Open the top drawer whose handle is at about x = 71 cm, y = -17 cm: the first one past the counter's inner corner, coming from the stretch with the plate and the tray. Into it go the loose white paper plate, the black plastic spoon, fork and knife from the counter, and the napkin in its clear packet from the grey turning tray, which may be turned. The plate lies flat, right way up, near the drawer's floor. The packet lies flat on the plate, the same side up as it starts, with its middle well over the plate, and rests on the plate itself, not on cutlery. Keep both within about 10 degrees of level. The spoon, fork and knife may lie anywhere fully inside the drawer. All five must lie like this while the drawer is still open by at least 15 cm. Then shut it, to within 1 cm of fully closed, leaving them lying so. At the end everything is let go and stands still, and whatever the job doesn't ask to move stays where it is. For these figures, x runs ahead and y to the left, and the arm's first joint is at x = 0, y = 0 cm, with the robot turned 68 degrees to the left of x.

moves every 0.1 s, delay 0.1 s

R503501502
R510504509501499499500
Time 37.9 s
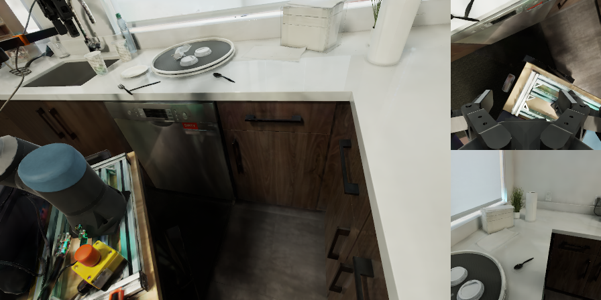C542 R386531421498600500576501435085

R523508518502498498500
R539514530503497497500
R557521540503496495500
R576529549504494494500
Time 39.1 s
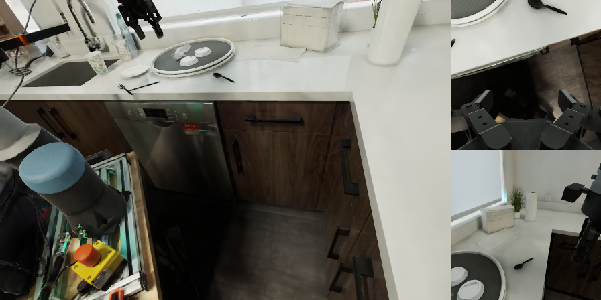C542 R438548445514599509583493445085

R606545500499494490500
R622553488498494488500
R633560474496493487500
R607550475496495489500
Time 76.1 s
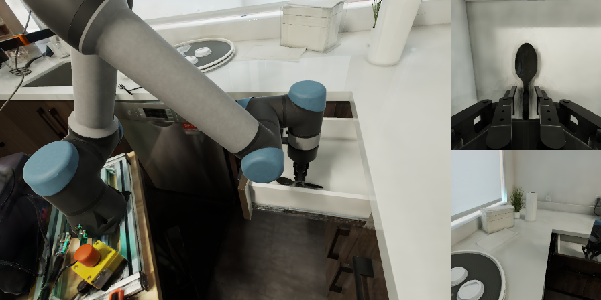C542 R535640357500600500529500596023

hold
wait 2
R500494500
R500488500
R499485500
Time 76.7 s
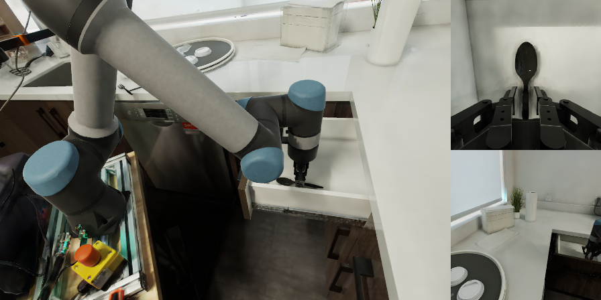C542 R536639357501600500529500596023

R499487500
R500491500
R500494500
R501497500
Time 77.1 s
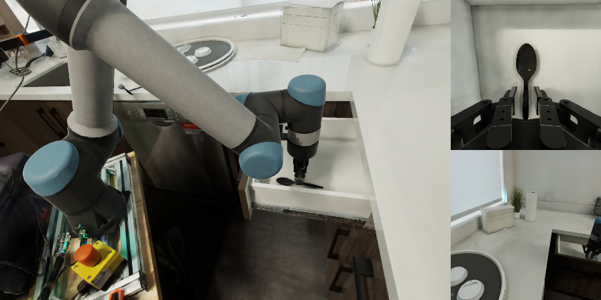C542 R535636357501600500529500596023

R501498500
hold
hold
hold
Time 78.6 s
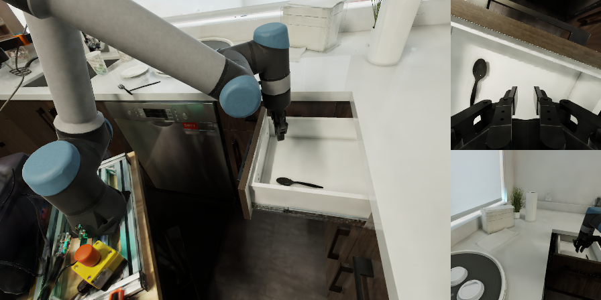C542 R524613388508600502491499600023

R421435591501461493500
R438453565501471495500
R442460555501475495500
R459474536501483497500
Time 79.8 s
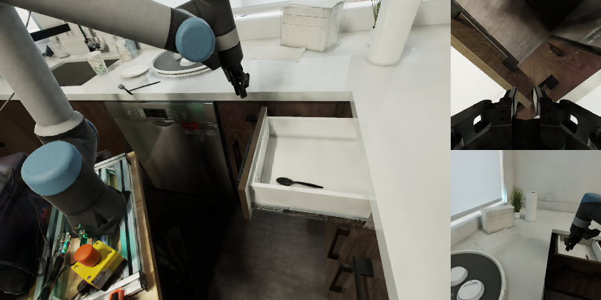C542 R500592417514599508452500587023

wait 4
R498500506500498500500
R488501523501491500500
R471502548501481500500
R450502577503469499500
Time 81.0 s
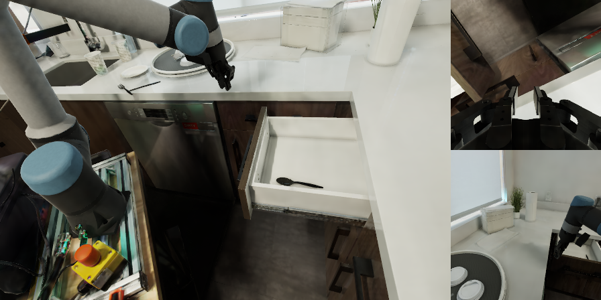C542 R485594439510598514427498568023

R403503589505458499500
R423502567504467499500
R391502582505456499500
R414502562504466499500
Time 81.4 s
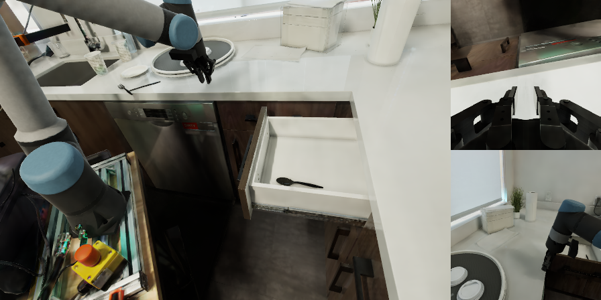C542 R465594459506598520409497542023

R380502572505456499500
R405502554504466499500
R373502559506456499500
R401501543505466500500
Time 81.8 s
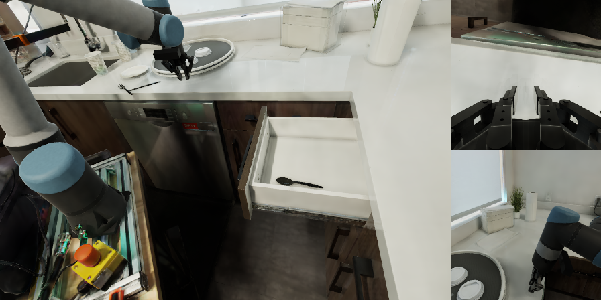C542 R440595475499597524401496510023

R372502545506458500500
R401501532504468500500
R376502531505461500500
R363502525506457500500
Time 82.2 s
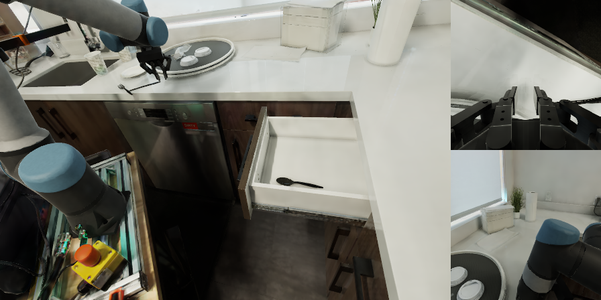C542 R413596486491596527402497479023

R388502519505465500500
R385501513506465500500
R397501507505469500500
R415501503504475500500
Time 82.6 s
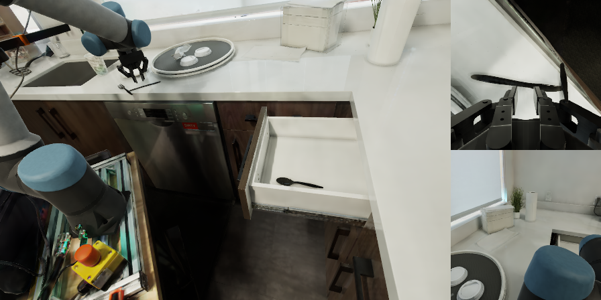C542 R384596491483595527414498449023

R440500502503482500500
R464500501502489500500
R481500501501494500500
R491500501
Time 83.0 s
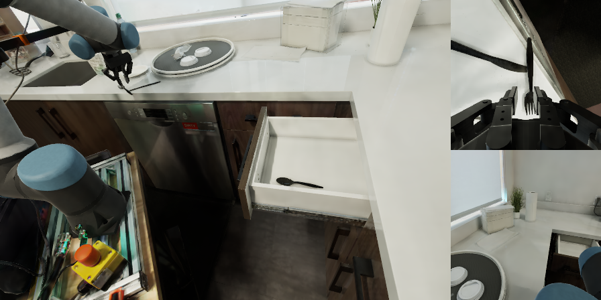C542 R368596492478594526424500436023

R496499502
R498499502
R499499502
hold
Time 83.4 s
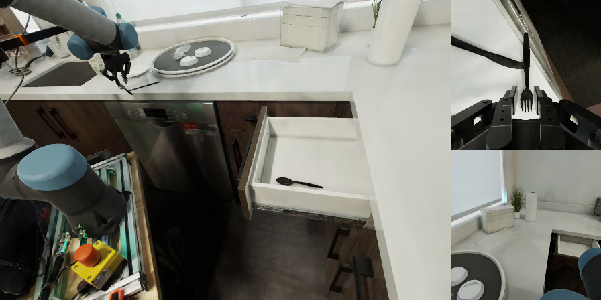C542 R366596492478594526425500434023

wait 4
R500503499
R500506499
R499508499
R499509499
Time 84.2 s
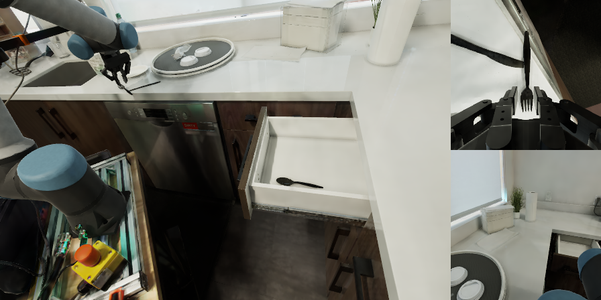C542 R366597492477594526425500434023

R499509499
R499509499
R499508499
R499508499
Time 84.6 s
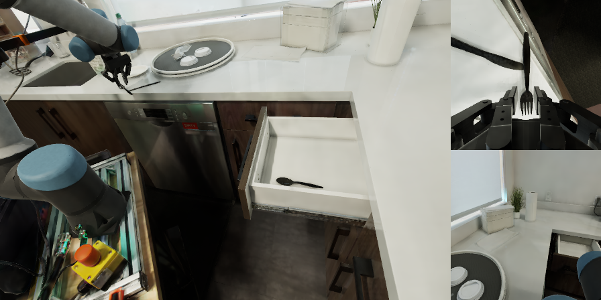C542 R366598492477594526425500434023

R499507499
R499507499
R499506499
R499506499
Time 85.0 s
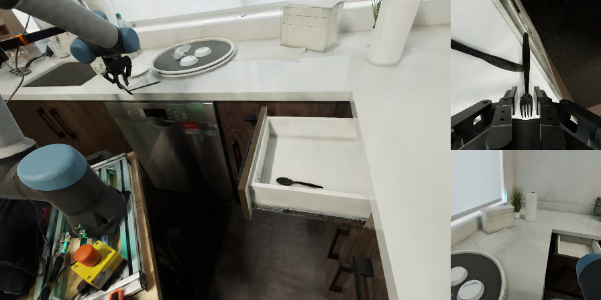C542 R366600492477594526425500434023

R499506499
R499506499
R499505499
R500505499
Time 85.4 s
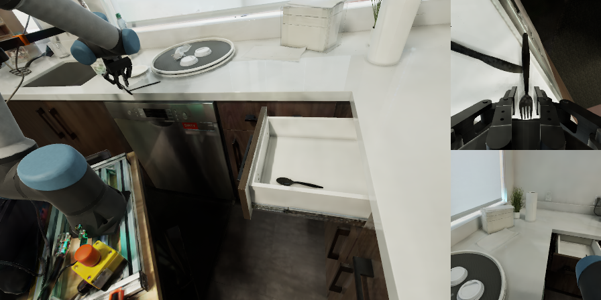C542 R365601492477594526425500434023

R500505499
R500505499
R500506499
R500506499
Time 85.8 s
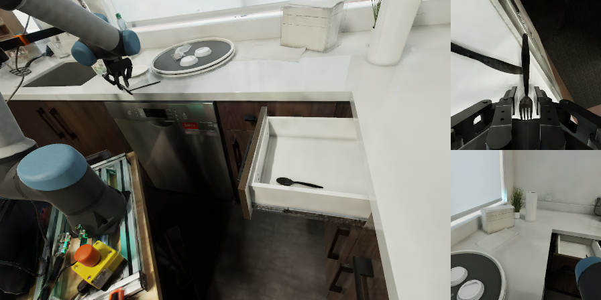C542 R365602492477594526425500434023

R500505499
R500504498
R500502498
R500502498
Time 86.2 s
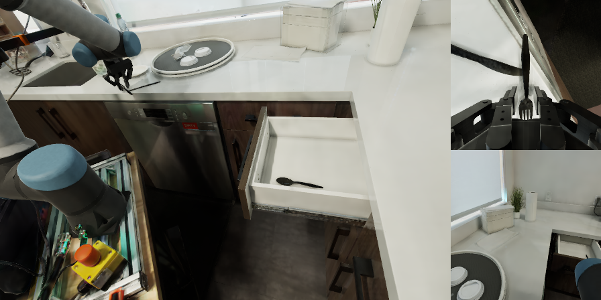C542 R365603492477594526425500434023

hold
hold
hold
hold
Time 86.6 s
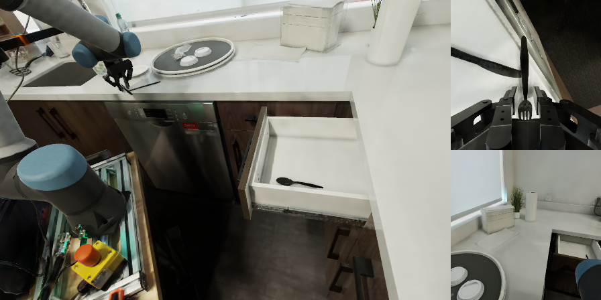C542 R365603492477594526425500434023

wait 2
R500499501500500500477
R500499501500500500477
R500499501500500500477
hold
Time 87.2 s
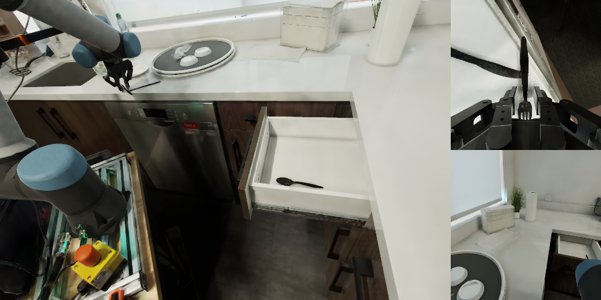C542 R365603492478594526425500434019

R500499501500500500485
R500499500500500500493
R500500500500500500493
R500500500500500500493
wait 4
R500496500
R500492500
R500486500
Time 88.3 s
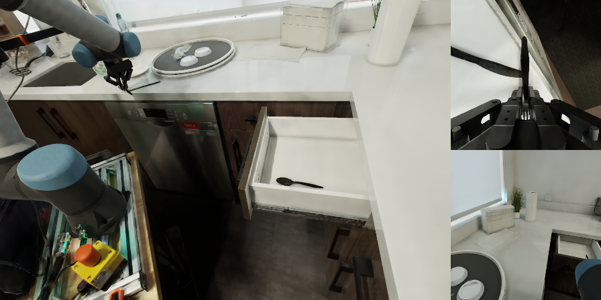C542 R365603492478594525425500434007

R500481500
R500477500
R500475500
R500480500
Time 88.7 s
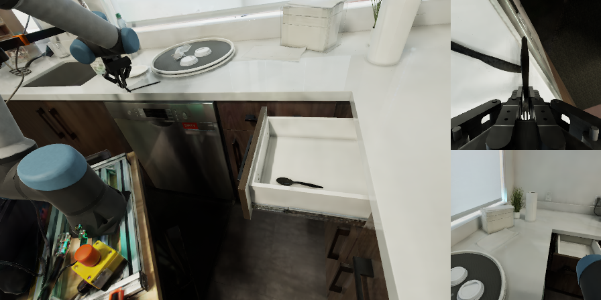C542 R365599492477594525425500434007

R502480498
R505481495
R507480493
R509479492
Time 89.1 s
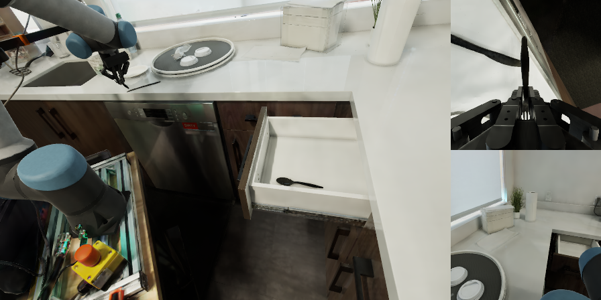C542 R366595491478594525425500434007

R510478491
R510478491
R508482493
R506488495
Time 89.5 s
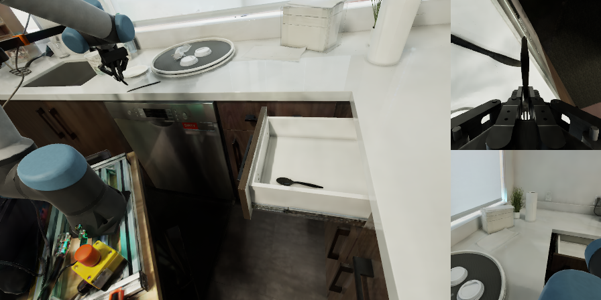C542 R367590489478594525425500434007

R504492497
R503495499
R502497500
R502498500
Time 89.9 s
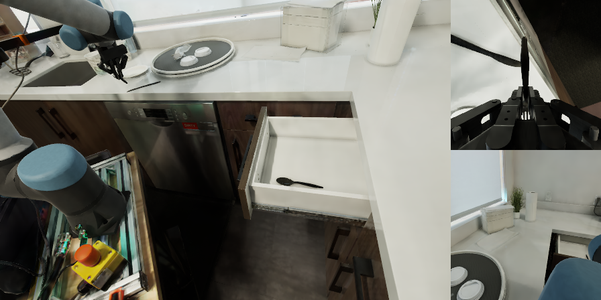C542 R368588488478594525425500434007

R502498500
hold
hold
hold
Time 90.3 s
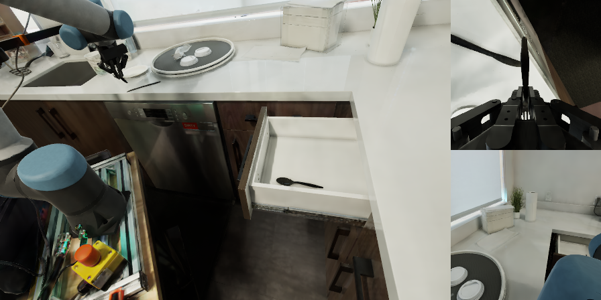C542 R369588488478594526425500434007

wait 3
R508501502500503500493
R533500507500510499493
R571500513501521499493
R617499515501535498493
R605499513501531498493
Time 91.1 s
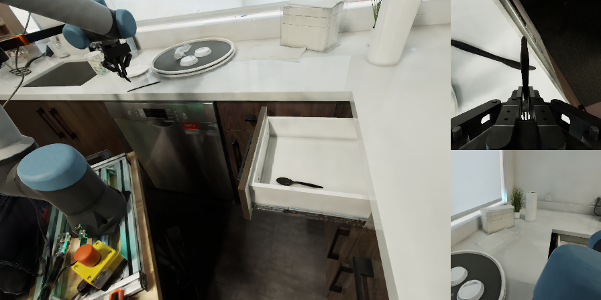C542 R376587490480594527420500440007

R641498508502541497493
R609499503501532498493
R648498493502543497493
R616499492501534498493
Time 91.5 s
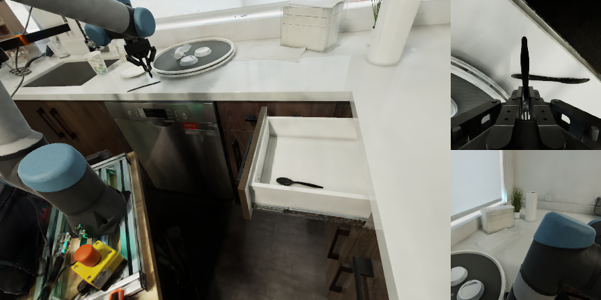C542 R405586492491594533406503466007

R656497476502546497493
R622498478502536498493
R660496457503548497493
R624498463503537498493
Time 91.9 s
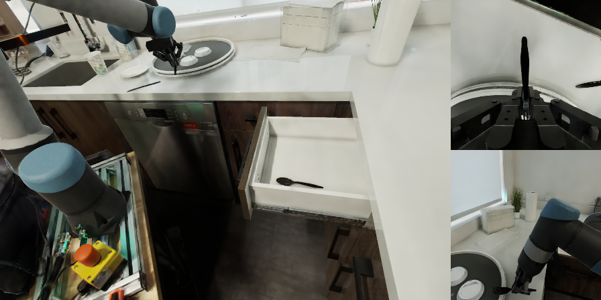C542 R438585488504593535400505499007

R657496439504549497493
R621497449503538497493
R647495423504547496493
R611496438503536497493
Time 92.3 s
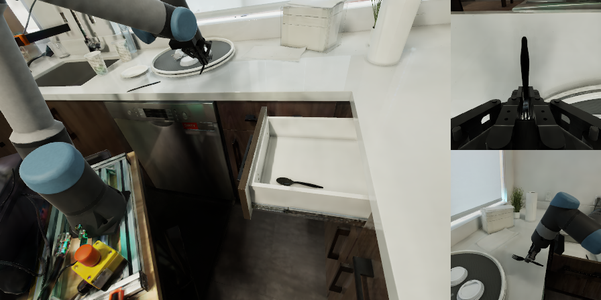C542 R472584476519592534406507534007

R630494413504544496493
R597496431503534497493
R609495411504540497493
R581497431503530497493
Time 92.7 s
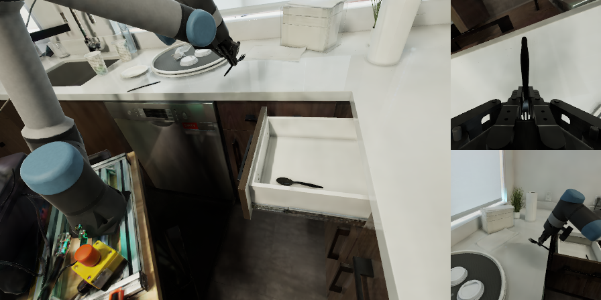C542 R500582458532590528423508563007

R586496419504533497493
R579496418504532497493
R567496427503528497493
R547498446502520498493
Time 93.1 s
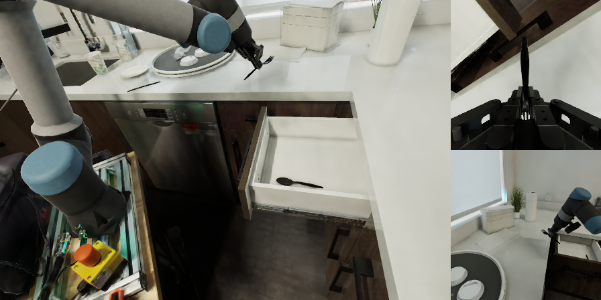C542 R520581439541589521443507582007

R529499466501513498493
R516501482501507499493
R508501492500503499493
R504502496
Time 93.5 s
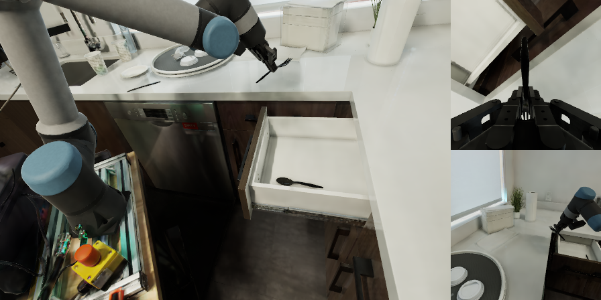C542 R529580428545588517455507589007

R502502498
R501503499
R501502500
R500502500
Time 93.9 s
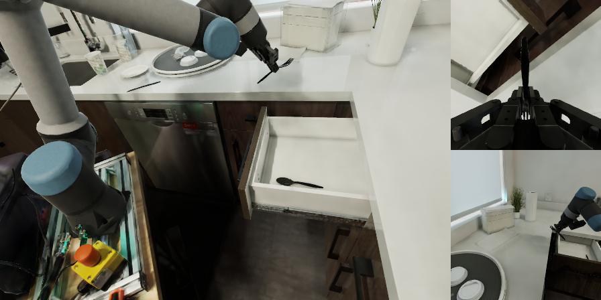C542 R530580428546588516455507589007

hold
hold
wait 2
R509519483501507502493
R528565437502523506493
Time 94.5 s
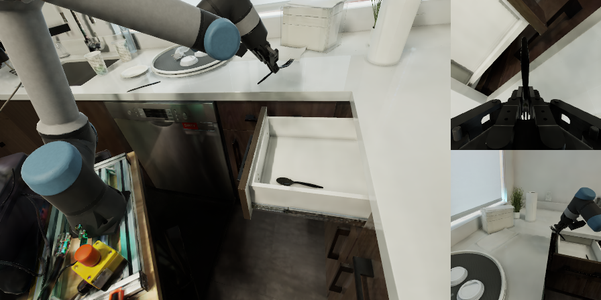C542 R530581428546588516455507589007

R541622376503544510493
R537612384503541509493
R526588407502532507493
R514608380503541508493
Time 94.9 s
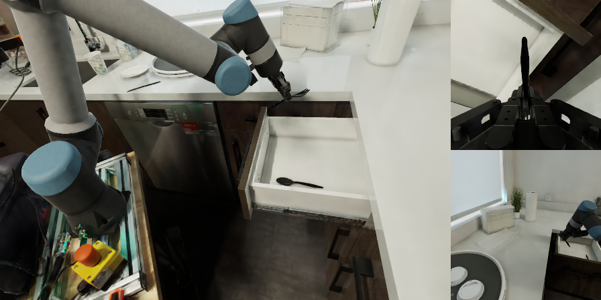C542 R538601407543590506479503598007

R507582408502531506493
R496603381503541508493
R493579408502532506493
R487572415502530505493
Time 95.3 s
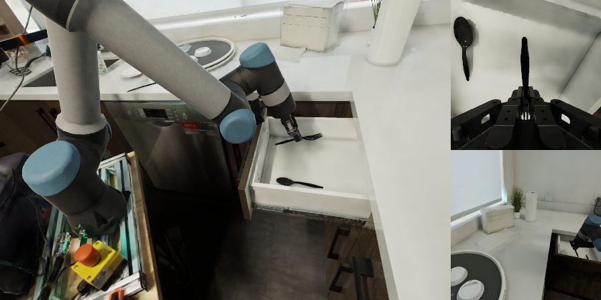C542 R540624382538592496508501600007

R489549442501521504493
R492531463501513502493
R495517479500508501493
R497508490500504501493
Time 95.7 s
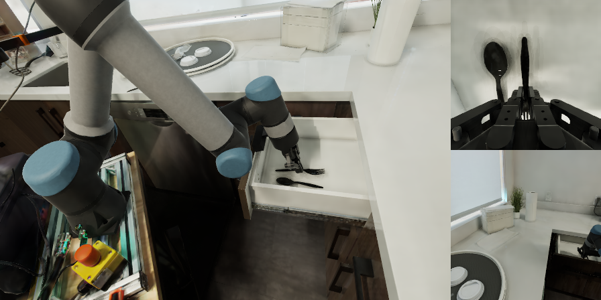C542 R538637366533594490527500596007

R499504495
R499502497
hold
hold
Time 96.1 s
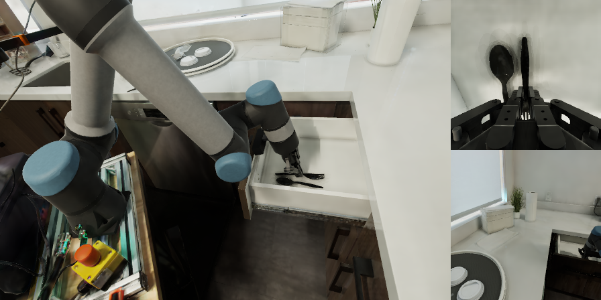C542 R537639364533594490530500595007

hold
hold
hold
R500500501500499500516
R500499501500499499516
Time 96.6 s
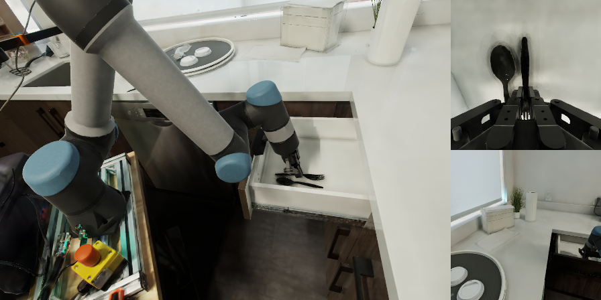C542 R537639364532594489530500595007

R500499501500500499516
R500499501500500499516
R501499501500500500513
hold
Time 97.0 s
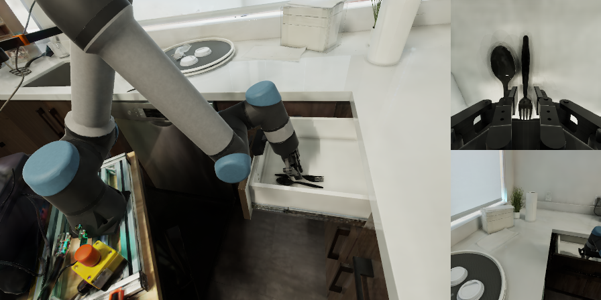C542 R537639364533594489530500595023

hold
hold
hold
hold
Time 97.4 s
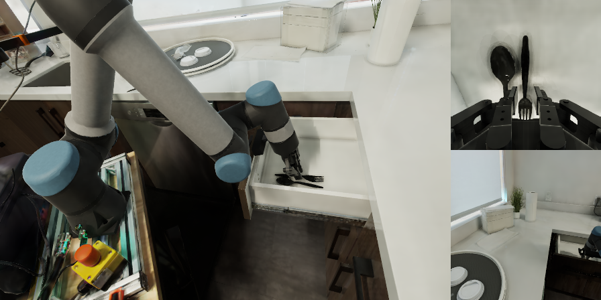C542 R537639364532594489530500595023

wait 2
R500494500
R500488500
R500484500
R500486500
R500489500
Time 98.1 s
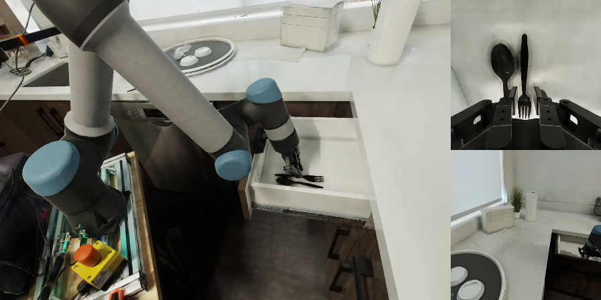C542 R537637364532594490530500595023

R500493499
R500496499
R500498499
hold
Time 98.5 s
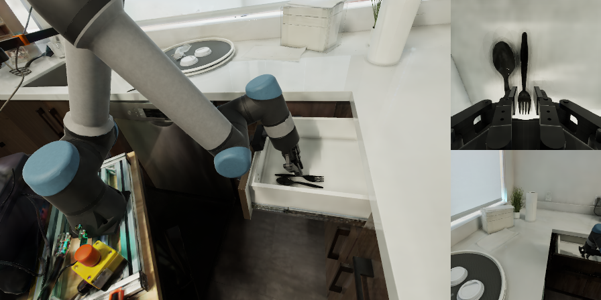C542 R537635364532594490530500595023

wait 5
R497491513500499500500
R486469547501497500500
R466438592501494500500
R468442586501495500500
R444419614502492499500
